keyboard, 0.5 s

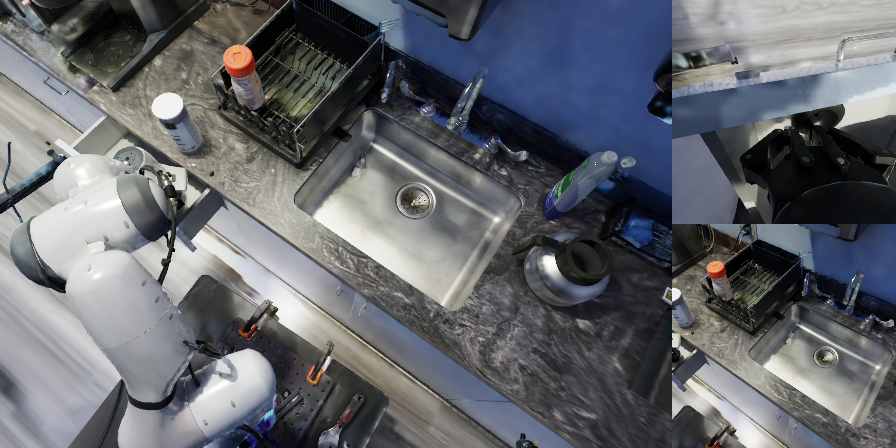R -492 1165 525, -7 98 17, -72 -16 67, 21. Camera 1240, 0 93 36, 100 0 0

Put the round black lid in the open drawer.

> f17 w1 x21
